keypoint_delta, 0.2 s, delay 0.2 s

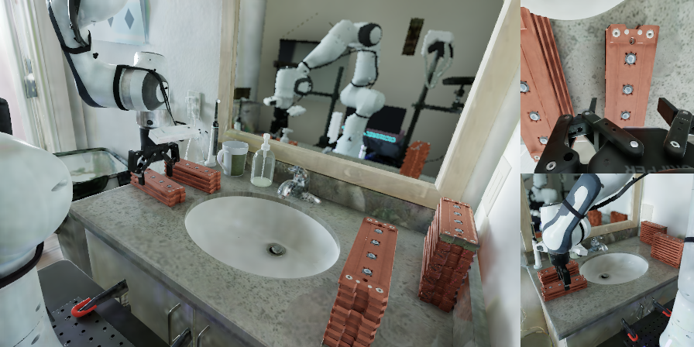R -271 360 741, 0 100 0, -60 0 -80, 88. Camera 401, 4 38 92, 99 -11 0

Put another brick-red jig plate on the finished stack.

R501500500501500499501499499
